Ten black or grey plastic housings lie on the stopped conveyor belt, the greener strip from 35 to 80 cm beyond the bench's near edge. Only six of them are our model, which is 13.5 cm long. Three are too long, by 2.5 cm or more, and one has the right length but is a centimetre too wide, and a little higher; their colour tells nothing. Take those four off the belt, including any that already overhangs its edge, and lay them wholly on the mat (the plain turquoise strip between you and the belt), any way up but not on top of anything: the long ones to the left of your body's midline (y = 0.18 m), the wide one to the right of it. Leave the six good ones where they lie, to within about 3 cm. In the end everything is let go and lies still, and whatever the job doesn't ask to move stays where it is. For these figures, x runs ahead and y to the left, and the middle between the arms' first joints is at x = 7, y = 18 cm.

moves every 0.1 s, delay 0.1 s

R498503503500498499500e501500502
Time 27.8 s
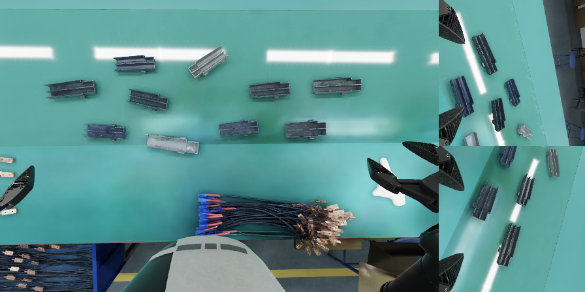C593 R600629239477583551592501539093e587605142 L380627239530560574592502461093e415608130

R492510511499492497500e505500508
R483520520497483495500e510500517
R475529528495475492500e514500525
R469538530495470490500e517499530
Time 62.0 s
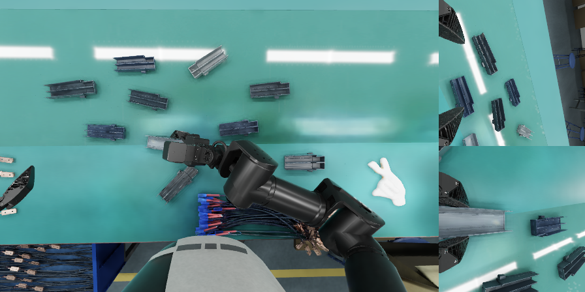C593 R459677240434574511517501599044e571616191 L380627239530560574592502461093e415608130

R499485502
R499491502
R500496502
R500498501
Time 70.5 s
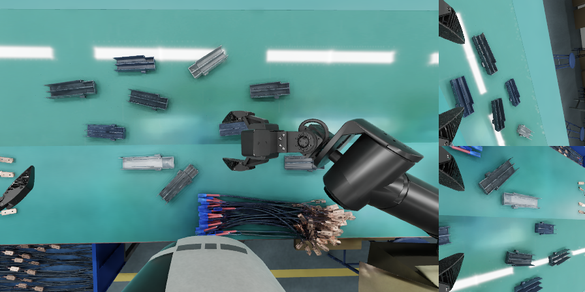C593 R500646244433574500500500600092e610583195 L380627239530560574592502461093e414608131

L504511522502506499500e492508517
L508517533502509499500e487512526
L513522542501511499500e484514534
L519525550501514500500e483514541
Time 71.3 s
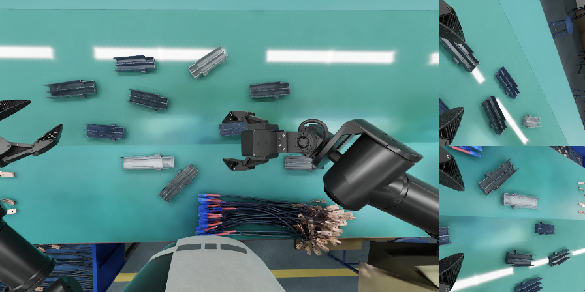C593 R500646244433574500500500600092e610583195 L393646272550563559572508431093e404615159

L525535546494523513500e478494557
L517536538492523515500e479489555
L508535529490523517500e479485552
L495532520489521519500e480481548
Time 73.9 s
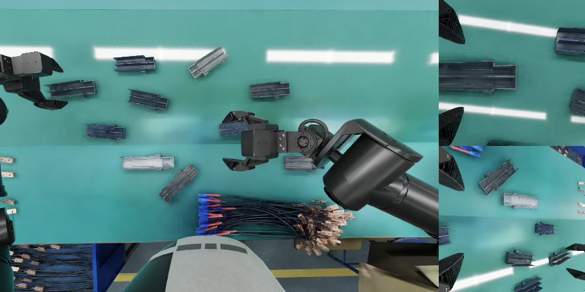C593 R500646244433574500500500600092e610583195 L379677287515599502509500400093e387597203

L501504500
L501505500
L502505500
L501504500
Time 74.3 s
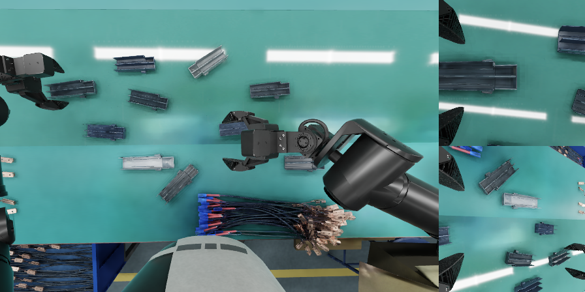C593 R500646244433574500500500600092e610583195 L379679287515599502509500400093e387597204

L501504500
L501504500
L502503500
L502501500
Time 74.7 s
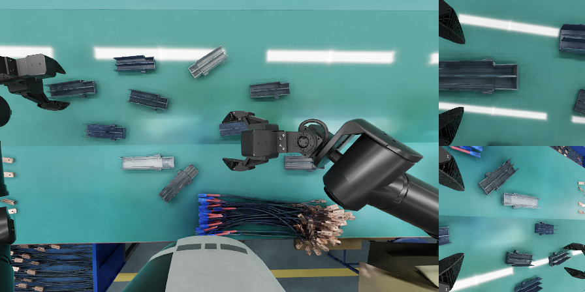C593 R500646244433574500500500600092e610583195 L379680287515599502509500400093e387597204

hold
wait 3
L500501500500501500460
L500500500500501500460
L500500500500500500460
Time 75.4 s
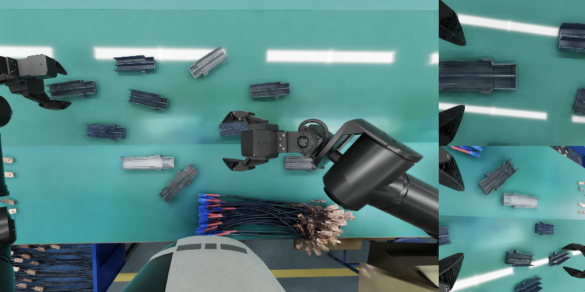C593 R500646244433574500500500600092e610583195 L379680287515599501508500400072e388597204

L500500501500500500460
L500500500500500500460
L500500500500500500460
L500500500500500500460
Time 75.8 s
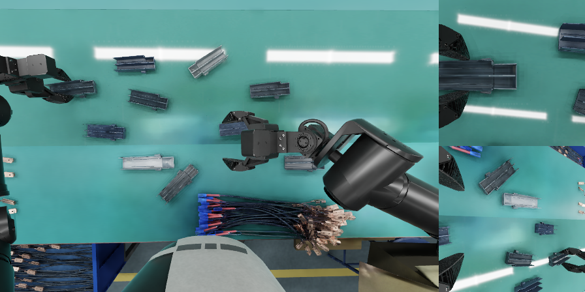C593 R500646244433574500500500600092e610583195 L379680287515599501509500400046e388597204

L500500500500500500460
hold
L500494500
L500488500
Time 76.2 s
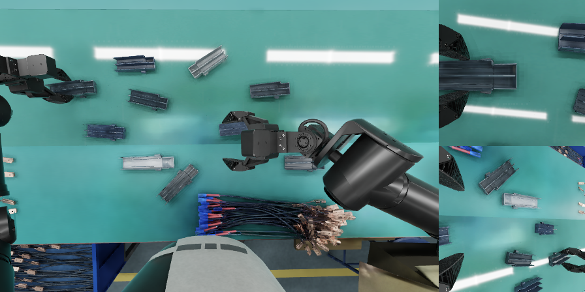C593 R500646244433574500500500600092e610583195 L379679287515599501508500400046e387597204

L499484501
L498486501
L499492501
L499497500
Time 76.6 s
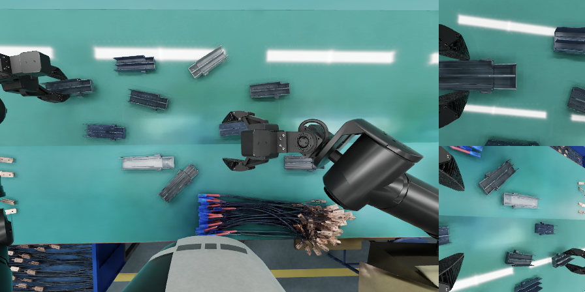C593 R500646244433574500500500600092e610583195 L379675287515599501508500400046e386597203

hold
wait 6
L501500497500500499490e499502496
L505499487500500497490e498506486
L507497473501501495490e496511471
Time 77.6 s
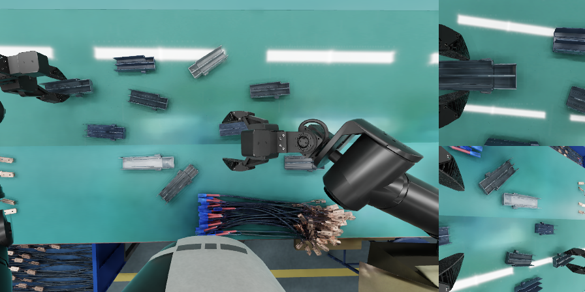C593 R500646244433574500500500600092e610583195 L380674285517598501508500400046e386598199

L505493460501502494490e495513458
L499487451501502496490e494510449
L493479447501501498490e493506445
L489475446501502500490e493501445
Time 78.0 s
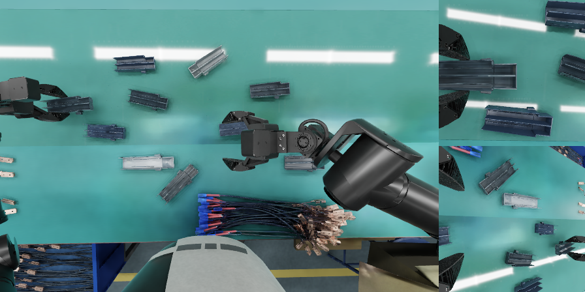C593 R500646244433574500500500600092e610583195 L380669267524597501506500400046e383601183

L486474451501502502490e494496450
L488477460501502503490e495494460
L492484474500502503490e497495475
L496493489e499498490
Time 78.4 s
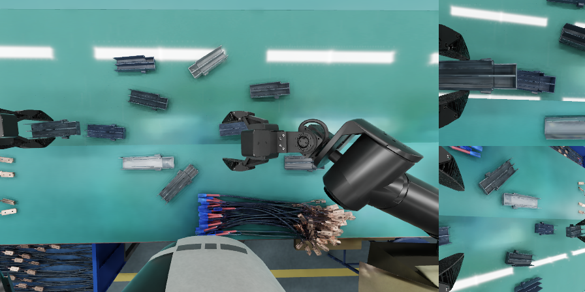C593 R500646244433574500500500600092e610583195 L375660251521598501503501400046e380600168

L499498498
hold
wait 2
L499507493e502501493
L498523475500501502490e505500476
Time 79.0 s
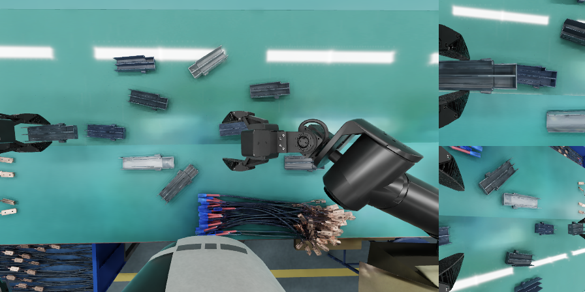C593 R500646244433574500500500600092e610583195 L375660250521598501502501400046e381600162

L496538452500501503490e508497457
L496542436498501503490e510492447
L495535434497501503490e509487451
L496521453e506489466
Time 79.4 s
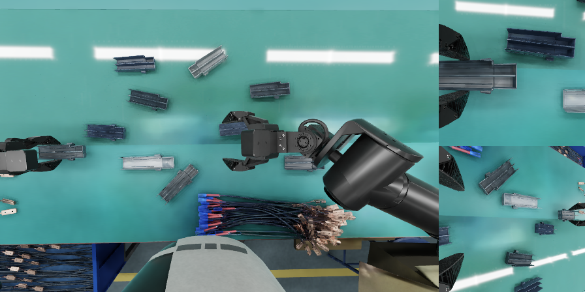C593 R500646244433574500500500600092e610583195 L372675230516599501500501400046e382598150

L498509477e503494485
L499502495
hold
hold
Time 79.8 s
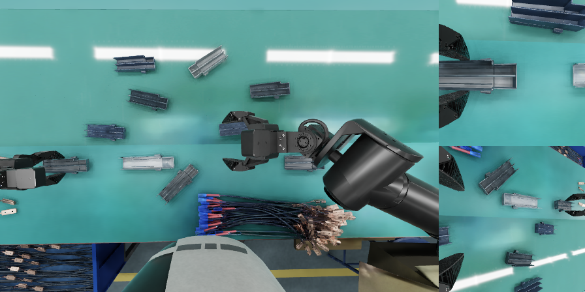C593 R500646244433574500500500600092e610583195 L371677224516599500500500400046e383596143

hold
L500501500
L500503500
L500504500
L501505500
L501504500e494495500
L501504500e494494500
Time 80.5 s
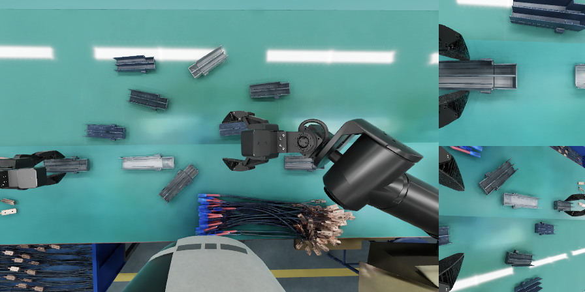C593 R500646244433574500500500600092e610583195 L371678225516599501500501400046e383596143

L501505498
L502504498
L501502499
hold
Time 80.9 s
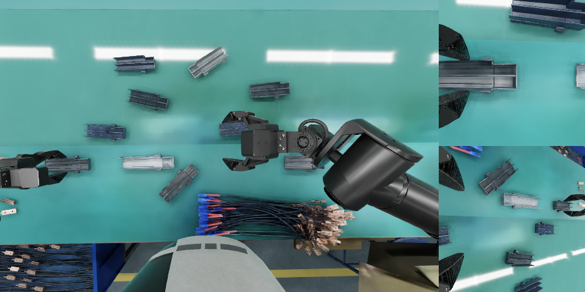C593 R500646244433574500500500600092e610583195 L371679224516599500500500400046e382594143

hold
L501501499500500500540
L501500499500501500540
L500498500500500500540
L500495500500500500527
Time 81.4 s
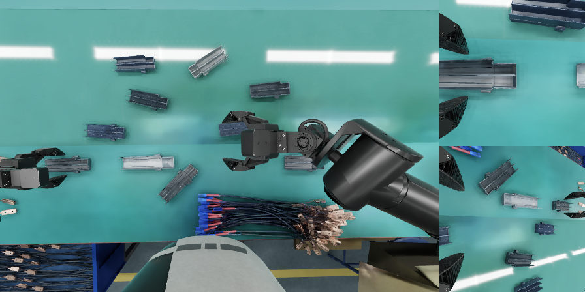C593 R500646244433574500500500600092e610583195 L372679224516599500500500400080e382594143

L500490501500500500513
L499486501500500500505
L499484501e494490496
L499486500e493489496
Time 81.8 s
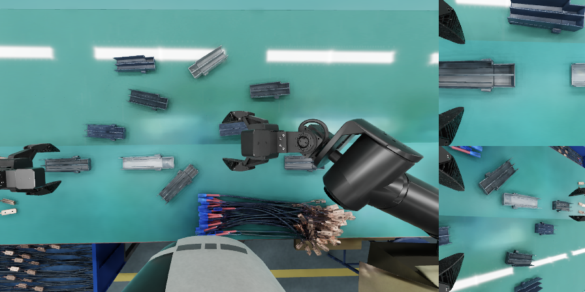C593 R500646244433574500500500600092e610583195 L372675224516599500500500400093e381593143

L498492500
L499497500
hold
hold
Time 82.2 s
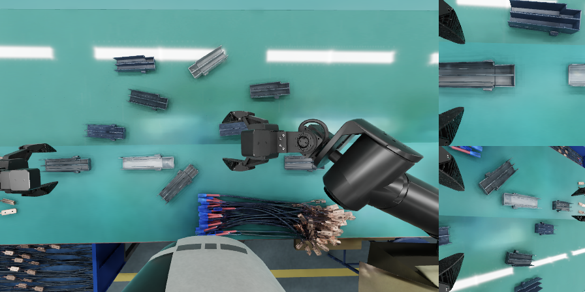C593 R500646244433574500500500600092e610583195 L372673224516599500499500400093e380592142

L501497503501498499500e501501499
L504491511505493497500e506504496
L509482521510486494500e512508493
L511472529513480490500e518512490
L511463531516476488500e523515489
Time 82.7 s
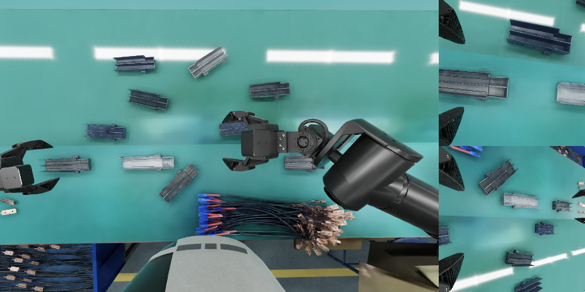C593 R500646244433574500500500600092e610583195 L375667231524596514518509402093e385594139

L508456531517472486500e528517488
L505451525517470484500e532518488
L502449519516470483500e534518489
L501450511515471482500e536516490
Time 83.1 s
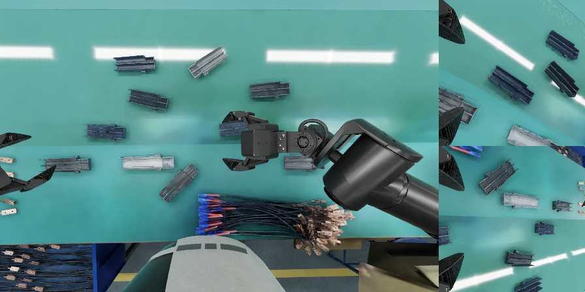C593 R500646244433574500500500600092e610583195 L379648241533583545560519422093e396601134

L500454504513473482500e537515491
L500460497511475483500e536513493
L501466494509479485500e533510494
L502474493507483487500e528508496
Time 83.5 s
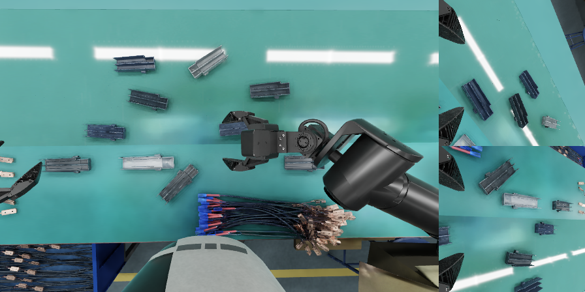C593 R500646244433574500500500600092e610583195 L380632241533566568586508450093e408606131

L502481494505487491500e521506498
L501489495503492495500e514503499
L500495498501497498500e505501500
L499498500
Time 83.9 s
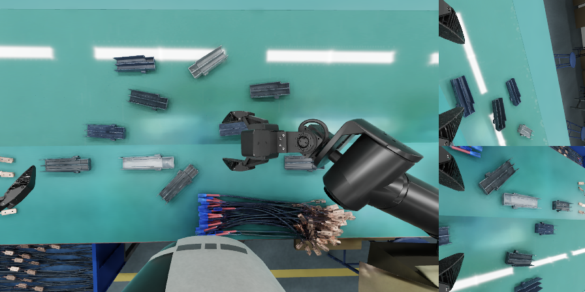C593 R500646244433574500500500600092e610583195 L381628239530560574592502461093e415607130

hold
hold
hold
hold
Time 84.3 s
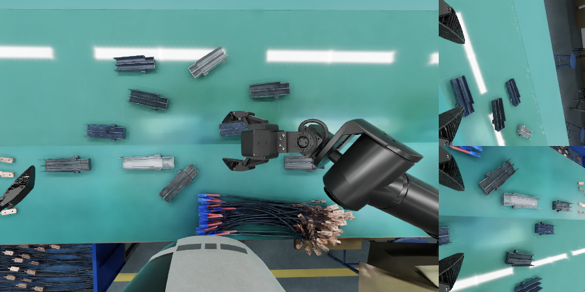C593 R500646244433574500500500600092e610583195 L381628239530560574592502461093e415608130

hold
hold
hold
hold
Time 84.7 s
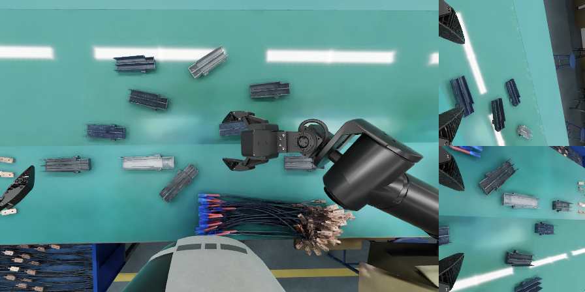C593 R500646244433574500500500600092e610583195 L380627239530560574592502461093e415608130

hold
hold
hold
hold
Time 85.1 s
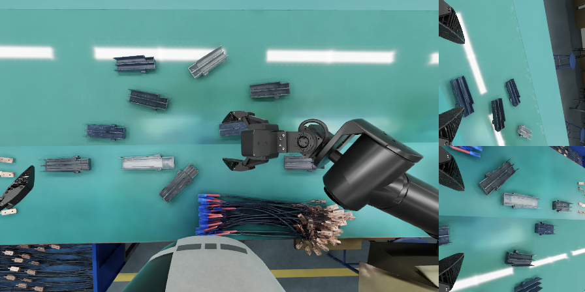C593 R500646244433574500500500600092e610583195 L380627239530560574592502461093e415608130

hold
hold
